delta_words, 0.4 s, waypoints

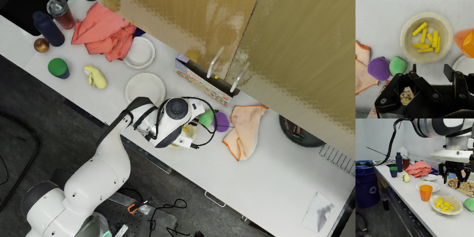R 13 1330 271, 5 99 11, -94 1 34, 63. Camera 1460, 0 98 20, 100 0 0

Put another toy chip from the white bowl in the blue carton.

R left 8 down 9 near 15 tipnear 7 ccw 7 tipleft 3 close 1
